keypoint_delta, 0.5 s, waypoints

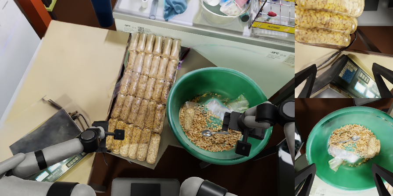R 323 836 231, 6 100 -2, -96 6 28, 90. L -222 1041 251, -2 100 1, 0 1 -100, 89. Camera 1216, -1 92 40, 100 2 0

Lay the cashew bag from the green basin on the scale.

R517485498498497499509501501
